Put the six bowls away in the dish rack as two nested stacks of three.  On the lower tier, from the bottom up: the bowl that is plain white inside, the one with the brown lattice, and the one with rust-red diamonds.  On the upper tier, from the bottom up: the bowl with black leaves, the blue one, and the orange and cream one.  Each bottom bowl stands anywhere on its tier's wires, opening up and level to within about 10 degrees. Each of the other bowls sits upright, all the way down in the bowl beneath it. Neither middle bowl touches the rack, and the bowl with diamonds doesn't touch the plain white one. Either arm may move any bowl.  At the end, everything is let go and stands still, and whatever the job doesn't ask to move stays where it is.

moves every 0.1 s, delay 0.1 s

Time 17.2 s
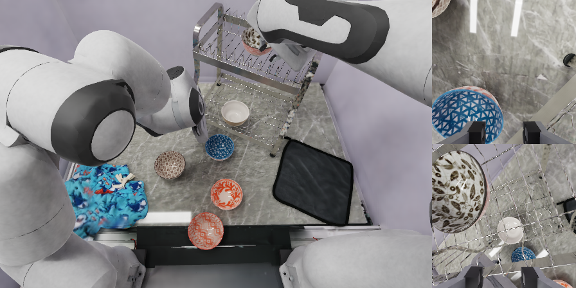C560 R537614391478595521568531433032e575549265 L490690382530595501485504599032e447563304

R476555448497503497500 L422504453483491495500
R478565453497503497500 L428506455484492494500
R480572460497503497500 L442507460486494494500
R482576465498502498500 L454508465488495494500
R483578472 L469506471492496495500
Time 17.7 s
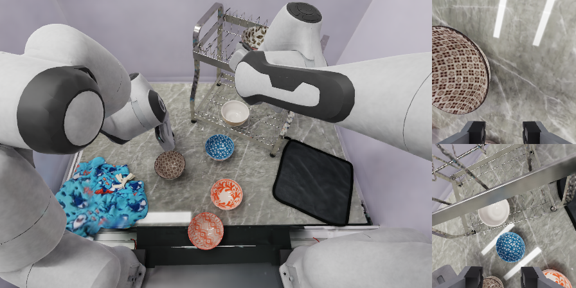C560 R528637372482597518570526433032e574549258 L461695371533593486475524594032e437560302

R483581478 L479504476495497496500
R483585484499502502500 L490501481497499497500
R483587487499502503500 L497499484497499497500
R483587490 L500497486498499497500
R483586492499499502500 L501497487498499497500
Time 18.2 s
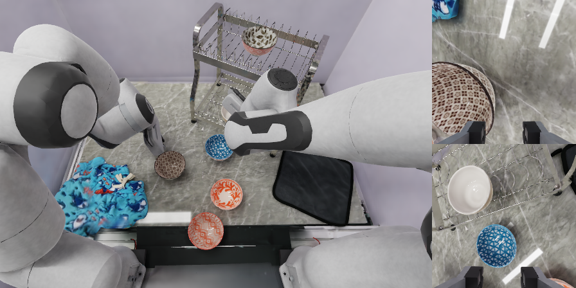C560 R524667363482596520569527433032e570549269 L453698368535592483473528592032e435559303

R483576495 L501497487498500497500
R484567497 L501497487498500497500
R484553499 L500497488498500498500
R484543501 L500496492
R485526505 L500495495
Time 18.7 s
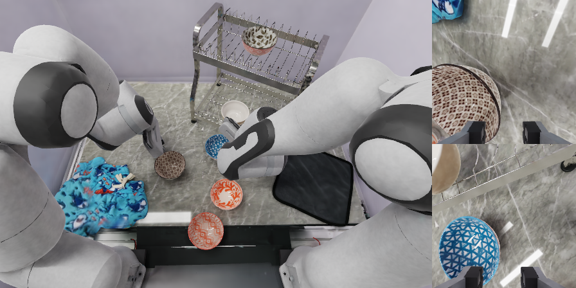C560 R523692358482596520570527434032e563555291 L453698365537591481474530592032e435559303

R485514508 L502494498
R487506510 L502495499
R487502510 L502498499
R488502509
R489503508
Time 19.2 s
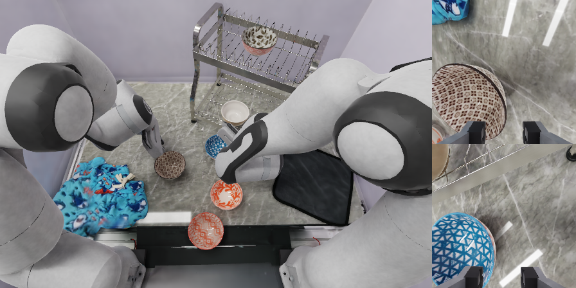C560 R522696358482596520570527434032e562558297 L453697364537591481474530592032e434558301

R491504506 L499502501
R494505504 L499502502
R498504503 L499502502
R500503501 L500502501
L500502501
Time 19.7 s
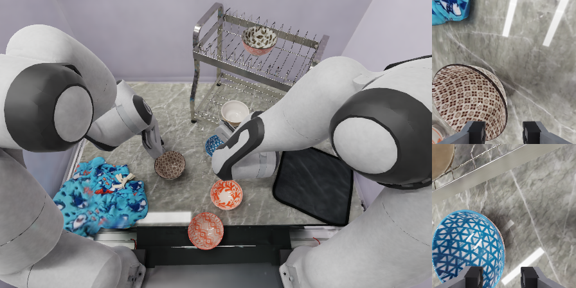C560 R519697359480596519569528433032e561559299 L453697364537591481474530592032e434558301

L500502501
R500498498 L500502501
R500497499 L500502501
R501497499 L500502501
R501497499 L500502501
R501497499 L500502501
R501497499 L500502501
R501497499 L500502501
R500507500 L504511499
R498518502 L508521497
R497525503 L510526496
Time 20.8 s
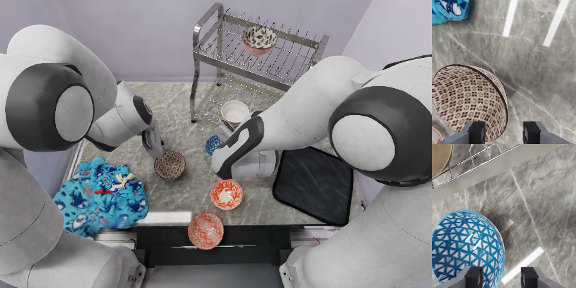C560 R519698360480596519569528433032e561560301 L454697364538591481473530591032e435559301

R495531505 L512529496
R495528506 L508522498
R495523506 L506514502
R496517506 L503506505
R497511506 L502502506502501499500
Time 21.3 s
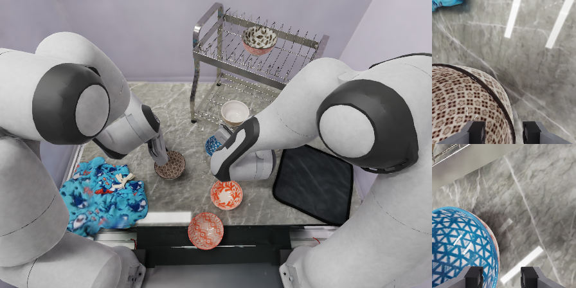C560 R518704359480596518569527433032e560563306 L456705361536591479472532591032e437562306

R498508505 L502500506503501498500
R498507505 L502500505503501498500
R499507504 L501500505502502499500
R499508503 L501500504
R498507502 L501500504
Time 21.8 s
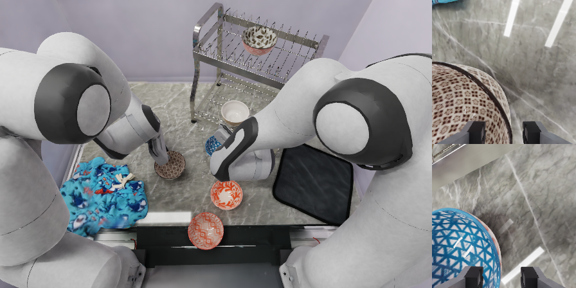C560 R518705360480596519569527433032e560565307 L457706362537591480472531591032e437562307

R498505501 L501501503
R498502501500499499468 L500501502501500500468
R499499500500499500468 L499501501500500500468
R500497500500499500484 L499501500500500500484
R501498499
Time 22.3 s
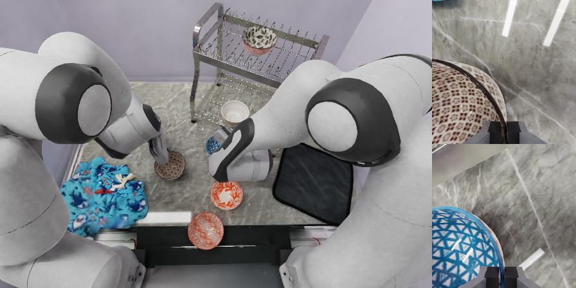C560 R517707361480596519569528433004e558566309 L457706363537591481474530592004e438562307

R501498499
R501498499
R501488499
R502478499
R502463499
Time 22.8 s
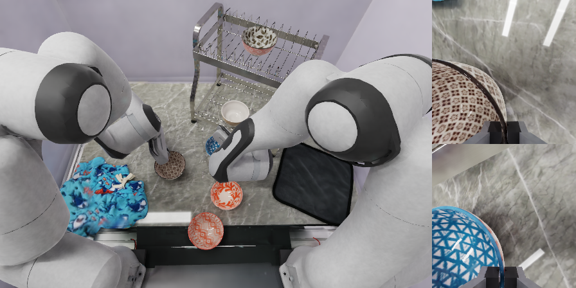C560 R517706361480596519570527434004e558566308 L457706363537591481474530592004e437562307

R502449500
R503448499501501500496
R504444496502503501496
R504443492502504501496
R505442490502505501496
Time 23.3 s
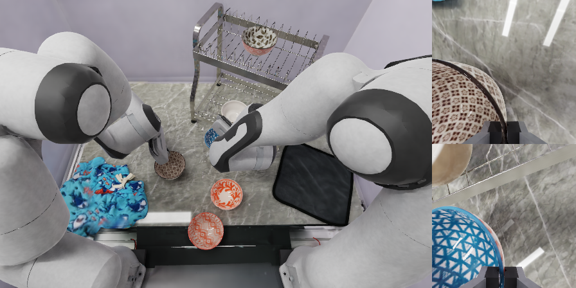C560 R517693364479596519571528435004e561559298 L457706363537591481473530592004e437562307

R505453490501505501496
R505452490501505501496
R505451491501506501496
R506448492501506501496
R505456492501506501496
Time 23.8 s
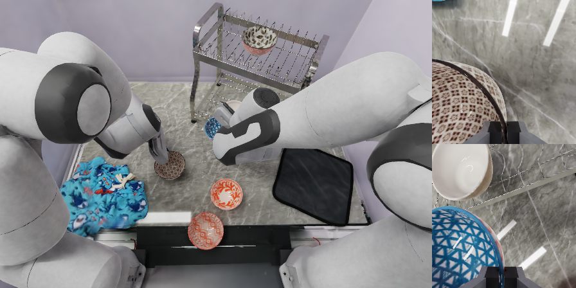C560 R517677364479596520569529433004e566552282 L457706363537591481473530592004e437562307

R506454492501506501496 L500495500
R507452492501506500496 L500490500
R507448494501506500496 L500485500
R507456495501506500496 L500484500
R508444498501506500496 L499466499499499499496
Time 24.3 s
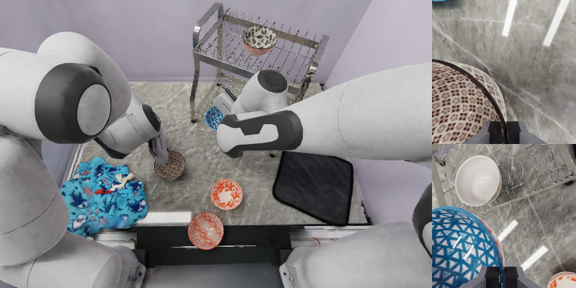C560 R517662364479595522566530431004e571549269 L457706363537591481473530592004e437562306

R508433500500507500496 L499449499499498499496
R507421502500508501496 L498430498498492499496
R507413503501509501496 L498416496498486499496
R506434501501507501496 L498430491499488499496
R506445500501507500496 L500444487499490500496
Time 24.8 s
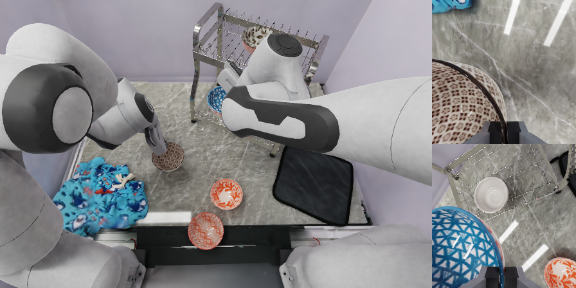C560 R519639365480595522563530428004e575549255 L456692366539590483468531590004e434558299

R506454501500506500496 L502458485498491500496
R506454504500507500496 L503465487497491501496
R505461504500506500496 L503472489497493501496
R507459508500506500496 L507476495497493501496
R508457510500506500496 L512479500497491501496
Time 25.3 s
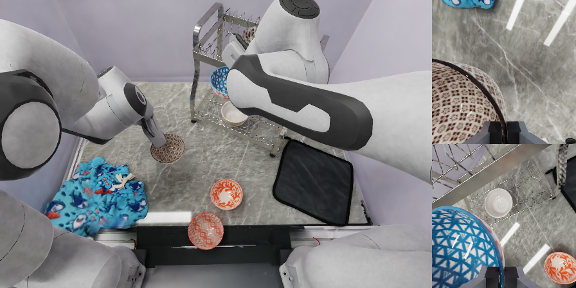C560 R521623367481595524560530426004e577550248 L456681366542590487459531586004e430553289

R510452513500507500496 L516480504497490501496
R507461510500506501496 L516481504498492500496
R509464515500506501496 L524481511499489500496
R512467521500506501496 L530482517499484500496
R512470524500506500496 L533483520499483500496
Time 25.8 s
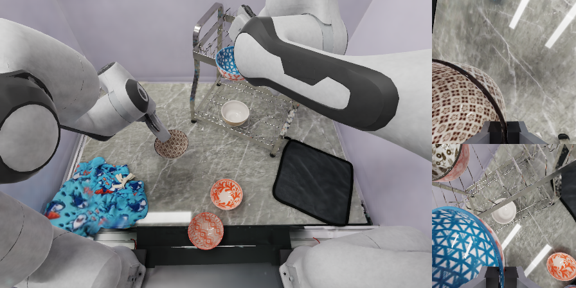C560 R525610372482595525557531424004e577550249 L459679369543590489451533581004e431553289

R514475532499506500496 L536486523499481500496
R514481539499506500496 L536490524499480500496
R514486543498506501496 L535492525499480500496
R515492547498505501496 L535493524499480500496
R516495549498505501496 L535492523499479500496
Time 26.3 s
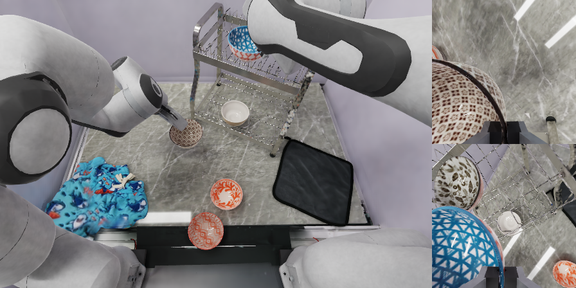C560 R532603383483595527553532421004e576549255 L470676377544590499435533568004e434554291

R515497548498504500496 L535491522499479500496
R515498547499503500496 L538491523500477499496
R515500547 L540490524500475499496
R510499536 L534491519500480499496
R509504533 L536491519500478499496
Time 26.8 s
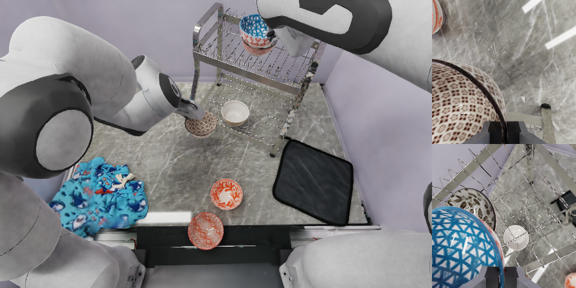C560 R540604400485595527548530418004e575549269 L480676386542590510419532550004e439556295

R508508530 L538490520500476499496
R506514525 L541489522501472498496
R504518522 L545489521501471498496
R501517516 L545490520503471496496
R499515511 L544491519505472495496
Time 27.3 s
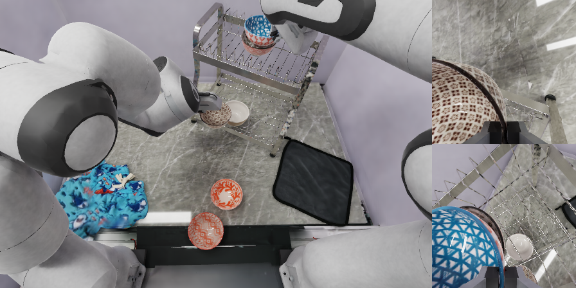C560 R545611408485596525548529417004e574550278 L492676393537590522408532523004e445560298

R497507507 L541492519506473495496
R497500503 L541492519505474494496
R497496501 L540495520504480495496
R497495500 L538497521502486496496
R497495500 L528495518502491497496
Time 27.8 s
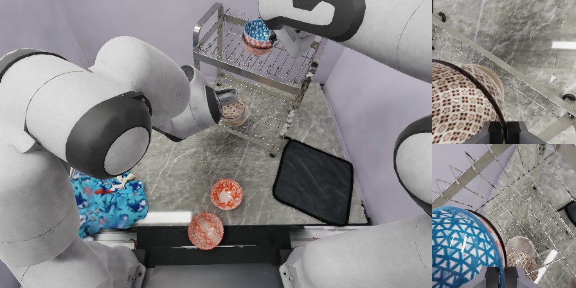C560 R545615410485596525548529417004e574551281 L505678399532587537406535498004e455565302

R497495500 L519500514500495499496
R497495500 L513503510499498501496
R497496499 L510504507498499501496
R497496498 L511502505
R498497498 L512499503498499500496
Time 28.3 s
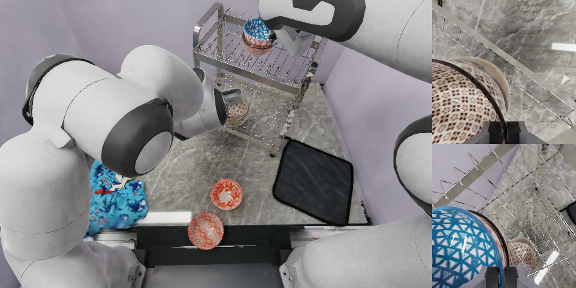C560 R545614411485595526549530418004e574551281 L508684402529588536406534494004e461570305

R499497498 L512497502
R500498498 L511496501498499499496
L510496501498500499496
L509496501
L508496502498499500496
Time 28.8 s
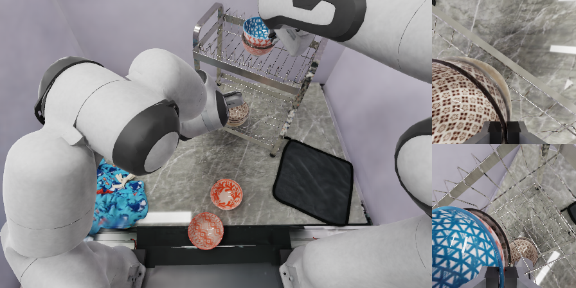C560 R544613411485595527549531418004e574551280 L509688403529589534406533494004e462573307

L508495501
L507494501
R500501499 L506494500
R499501499 L506494499
R499501499 L506494499
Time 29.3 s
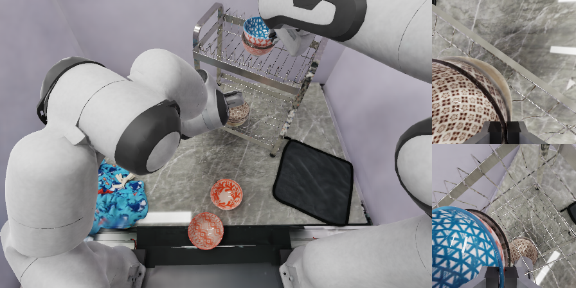C560 R544613411485595527549531418004e574551280 L510688403529590533406533494004e463573307

R500502499 L506494499
L506494499
L505494499
L505494500
L503495500
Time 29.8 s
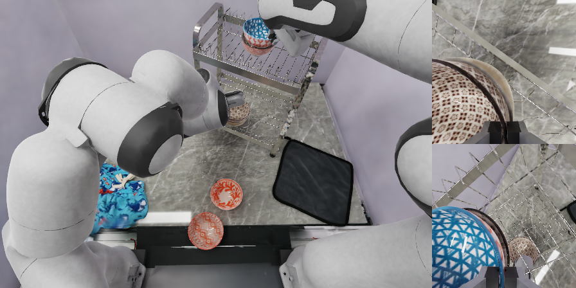C560 R544613410485595526549531418004e574551280 L511688403528590533406532492004e464573307

L502495500
L501496500
L501496500
L501497499
L500497499
L500498499
L500498499
L500498499
L500498499
L499498499
L499499498
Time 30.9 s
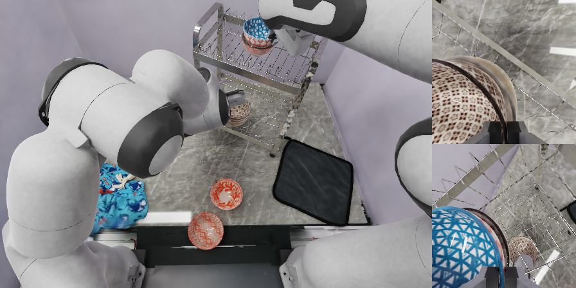C560 R544613410485595526549531418004e574551280 L511687403528590533406533492004e464573306

hold
L499500498
L499501498
L499501498
R499507501501501501496 L499505498
R499515501502501501496 L498509498
R499519502503501501496 L498511499
R499520503503500501496 L498513500
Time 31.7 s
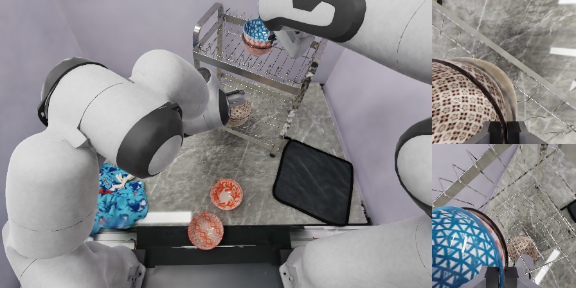C560 R544615410484595527548531418004e574551280 L512687403529590533406533492004e464573306

R499516503 L498511501
R499511503 L498511502
R499507504 L499510503
R499506503 L499509503
R499506503 L499509503
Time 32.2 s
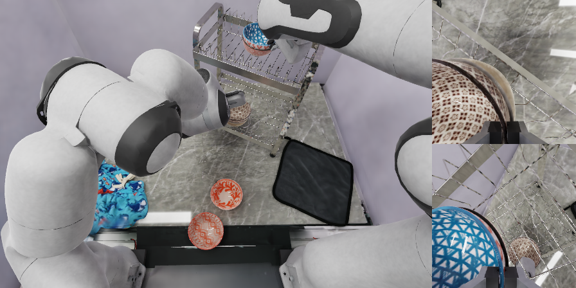C560 R544618410483594528548533419004e574551280 L511688402529590532406533491004e463573307

R499506503 L499509503
R499506503 L499509503
R499505502 L499509503
R499503502500500500529 L500507502500501501529
R499502501500500500529 L500505501500501501529
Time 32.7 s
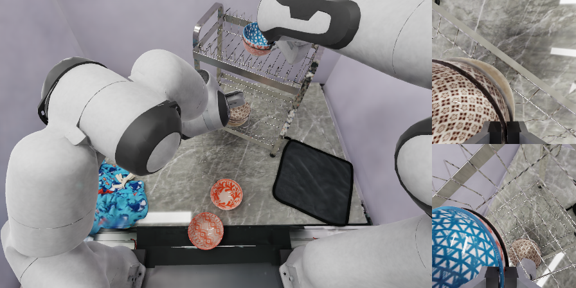C560 R544619411483594529548534419007e574551280 L511688403529590533406533492007e463573307

R499500500500500500524 L500502500499501501523
R499497500 L500496501
R501487498 L499486501
R502478495 L498479499
R503466491500499500500 L492474495
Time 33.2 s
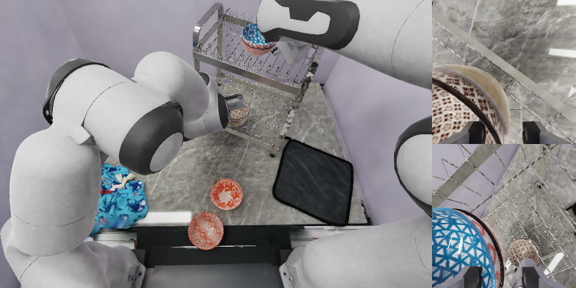C560 R544619411483594529548534419033e574550280 L510691402528590532406532492031e464574308

R504457487500498500500 L487469491
R501459478499493500500 L477467483499503500500
R497466470499489500500 L468467476498505501500
R490478458499482499500 L456466468496510503500
R484489449499477499500 L448465464494513503500
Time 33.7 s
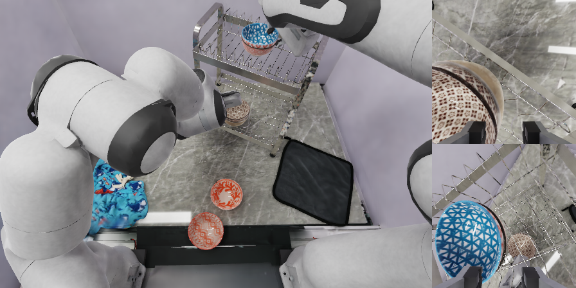C560 R544609406481594528554534423033e575549274 L506686401528590533405531495031e460570305

R477503436498471499500 L441464461493515504500
R474513427498467498500 L438463459493516505500
R475525423499464498500 L437464457493515505500
R477533422499463498500 L437466456494514504500
R482544426500463498500 L438469455494513503500
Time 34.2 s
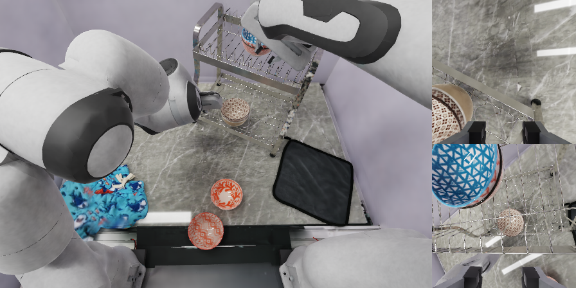C560 R534613386472595517581532451033e576549262 L486677392526594523404524510031e448559296

R485551430500463499500 L438471455495512502500
R489558437500463499500 L440474457496511502500
R491563443500463499500 L442477458497510501500
R493567449501464499500 L448481462497508501500
R493569453501465499500 L454484464497507501500
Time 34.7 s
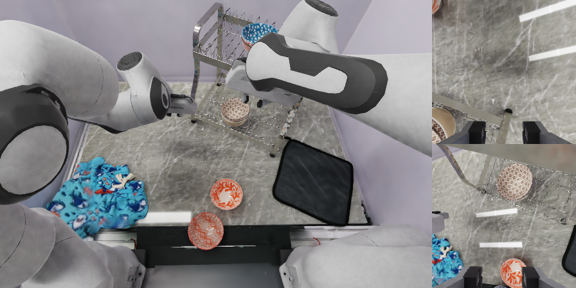C560 R528635363470596500595530496033e578549254 L465670383525595517405521523031e434552285

R493572458501465500500 L461488469497505501500
R493574462500466499500 L466491472497504500500
R493577466500467499500 L473494476497503500500
R492579469500467499500 L477496479497503500500
R492578471500469499500 L485495482498502499500
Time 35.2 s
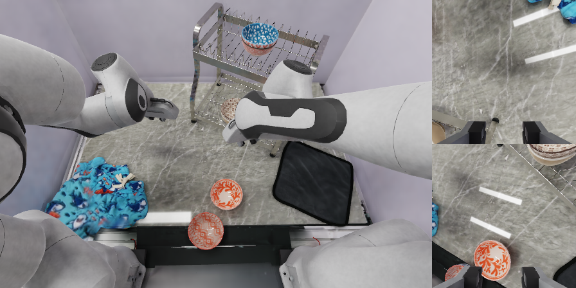C560 R526663346474596489587528540033e577549260 L452669377523596514406519527031e427550279

R492576472500471498500 L491494484
R492567477499476498500 L494493485
R492558480499481498500 L496493486
R492546486499487499500 L496493486
R491537489500492499500 L496493488
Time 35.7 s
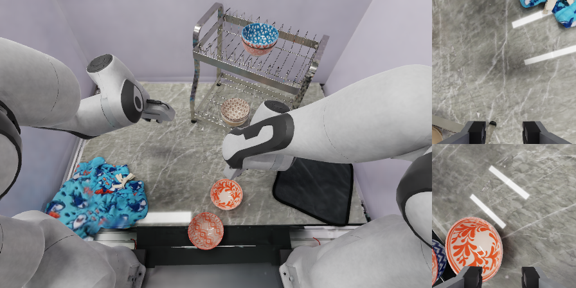C560 R526689335480596482570527566033e568550277 L450669376523596513406519528031e426550278

R491522493500496500500 L498493491
R491511497 L500494495
R492503500 L501497498
R492499502
R491499502 L501502502
